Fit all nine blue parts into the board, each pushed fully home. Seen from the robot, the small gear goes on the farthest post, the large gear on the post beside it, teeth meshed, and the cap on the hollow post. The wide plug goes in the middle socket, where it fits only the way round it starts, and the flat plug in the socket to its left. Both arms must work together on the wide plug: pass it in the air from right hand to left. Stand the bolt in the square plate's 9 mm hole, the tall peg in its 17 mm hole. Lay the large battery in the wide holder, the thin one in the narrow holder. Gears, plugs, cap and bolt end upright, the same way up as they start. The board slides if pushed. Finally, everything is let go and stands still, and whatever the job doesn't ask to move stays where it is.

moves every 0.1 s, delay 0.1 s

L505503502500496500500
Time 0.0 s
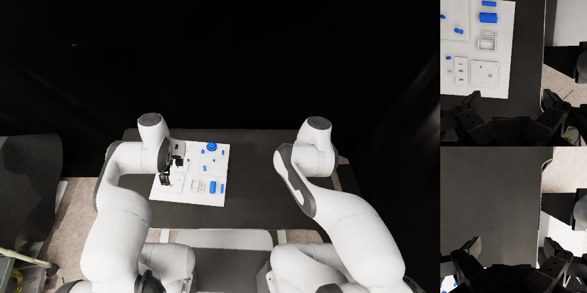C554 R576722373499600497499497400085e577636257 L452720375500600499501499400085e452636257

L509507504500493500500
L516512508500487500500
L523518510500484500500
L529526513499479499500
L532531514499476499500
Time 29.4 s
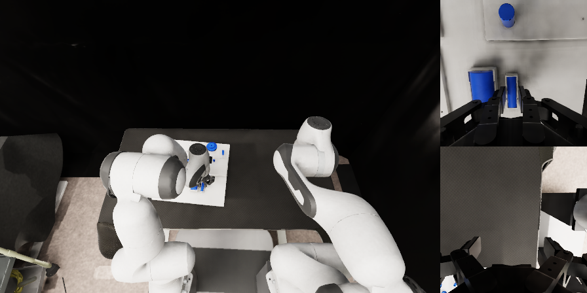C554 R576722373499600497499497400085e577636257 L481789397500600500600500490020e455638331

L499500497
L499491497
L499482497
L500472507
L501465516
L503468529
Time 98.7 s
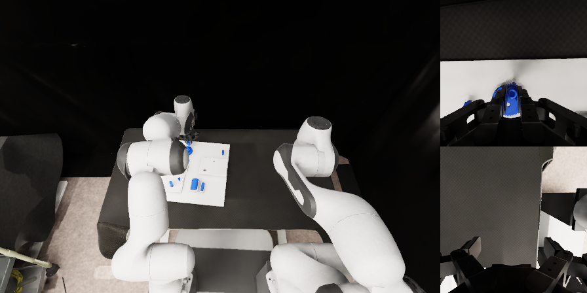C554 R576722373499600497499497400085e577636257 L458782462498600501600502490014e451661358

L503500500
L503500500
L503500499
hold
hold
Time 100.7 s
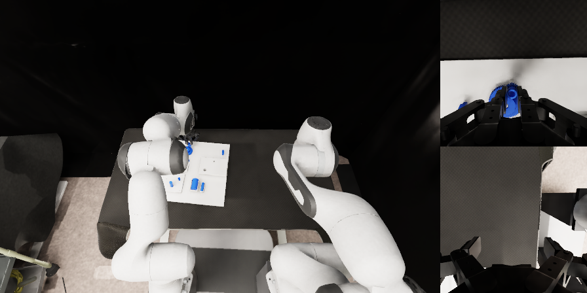C554 R576722373499600497499497400085e577636257 L459784461500600499600500491014e451663359

L500502505
L500502505
L500502505
L500502505
L500503505
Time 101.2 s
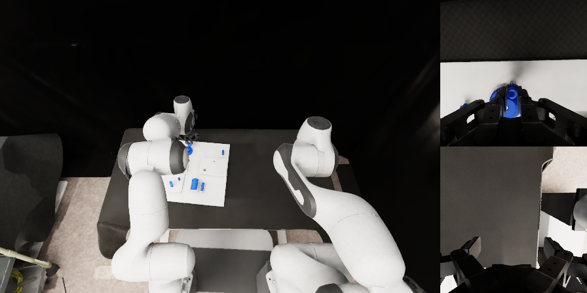C554 R576722373499600497499497400085e577636257 L459784462500600499600500491014e451663359

L500503504
L500502504
L500501504
L500502503
L500502501
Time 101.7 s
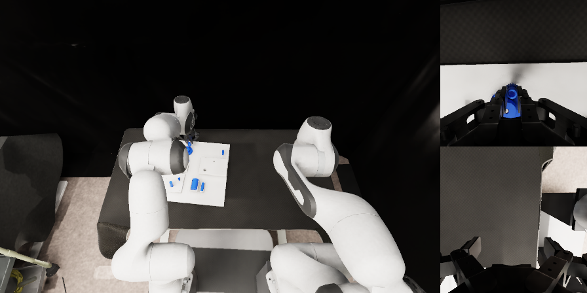C554 R576722373499600497499497400085e577636257 L459785463500600499600500491014e451664360

L500503500
L500503500
L500503500
L500503500
L500502501
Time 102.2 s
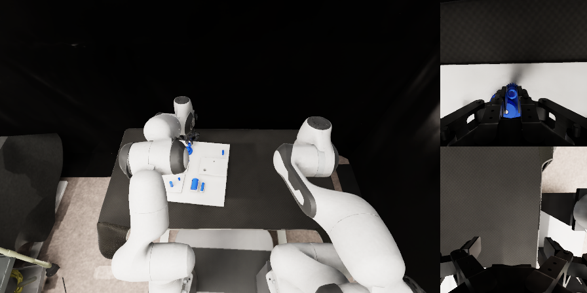C554 R576722373499600497499497400085e577636257 L459786463500600499600499491014e451665360

hold
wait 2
L500504501
L500506501
L500508500
L500508500
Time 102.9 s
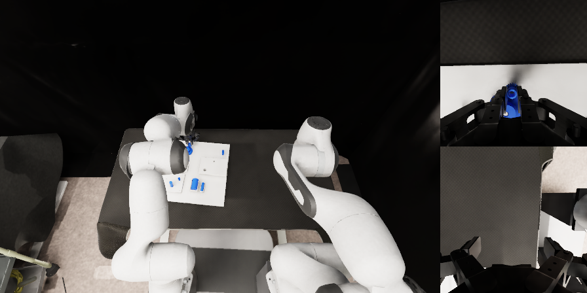C554 R576722373499600497499497400085e577636257 L459787463501600499600499491014e451665361

L500506500
L499503500
hold
hold
L499501500501500501516
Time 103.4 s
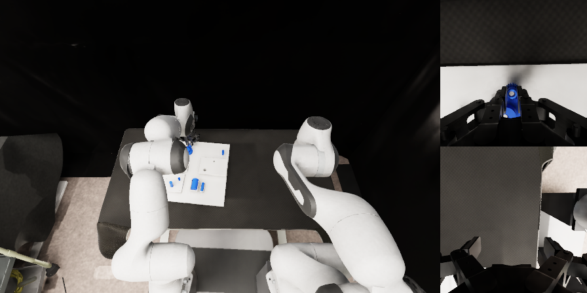C554 R576722373499600497499497400085e577636257 L459789463501600499600499491014e451666361

L499501500501500501516
L499501500501500501516
L499500499501500501508
hold
L499499498
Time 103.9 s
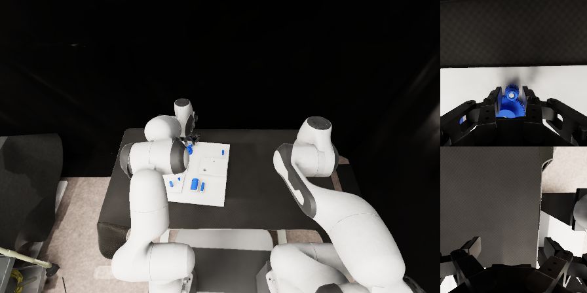C554 R576722373499600497499497400085e577636257 L459790463501600500600499491030e451667361

L499499498
L499499498
L499498498
L499498498
L499498498
L499489498
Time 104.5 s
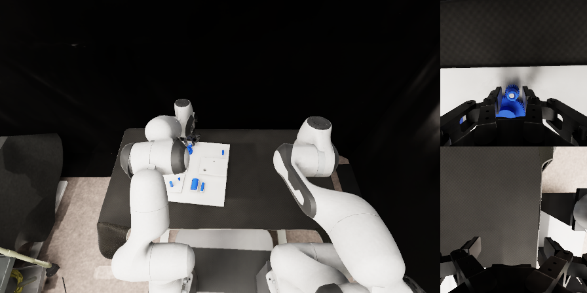C554 R576722373499600497499497400085e577636257 L459790463500600501600500491030e451666361

L499480498
L498473486
L498470473
L497476457
L496482449
L497489455
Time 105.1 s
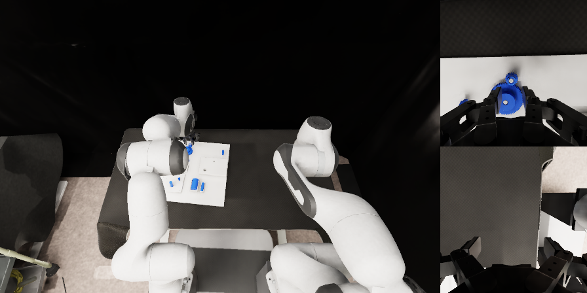C554 R576722373499600497499497400085e577636257 L459783458500600501599500490030e452659356

L496495459
L497498465
L497499470
L498499479
L498499483
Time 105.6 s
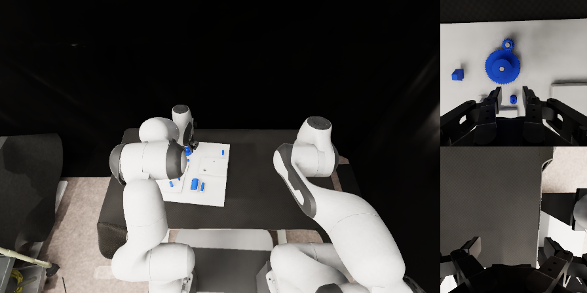C554 R576722373499600497499497400085e577636257 L459782445499600500599501490030e452651349

L498500487
L499501488
L499501489
L499501491
L499502493
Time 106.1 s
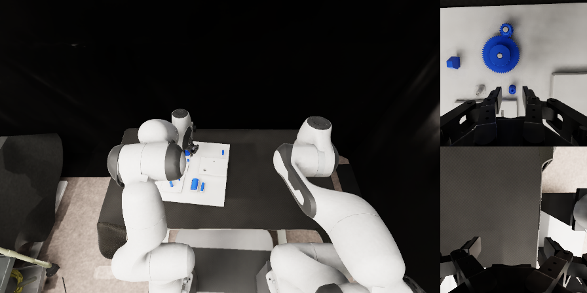C554 R576722373499600497499497400085e577636257 L459783440499600500599501490030e452649347

L499503495
L499504497
L499502499
hold
hold
